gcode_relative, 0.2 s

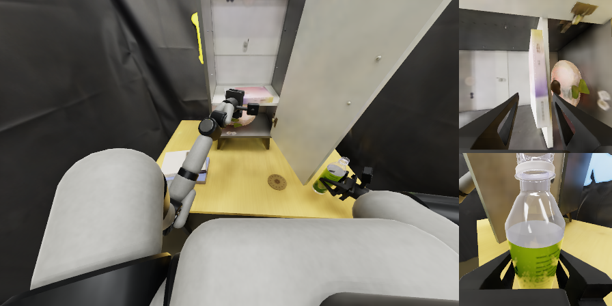R 385 -341 146, 68 74 0, 74 -68 0, 58. L 645 9 357, 87 -47 -16, -15 5 -99, 60. Base. Camera 63 61 597, 71 1 -70, 0 -100 -1

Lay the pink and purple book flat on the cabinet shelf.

T1 G91 G1 X0.0 Y0.0 Z0.0 A0.0 B0.0 C0.0 S55.6
T2 G91 G1 X5.9 Y-12.3 Z2.3 A2.2 B2.0 C6.6 S62.1
M100 (base) 0.0 0.1 0.1
